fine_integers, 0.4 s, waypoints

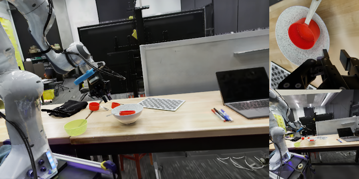R 403 -102 129, 1 -42 -91, -1 91 -42, 28. Camera -373 -599 386, 90 38 -23, 36 -93 -12
40257,-10241,12932,-149,30619,-6815,2831

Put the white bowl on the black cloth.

40126,-13585,5933,-130,30650,-6800,2822
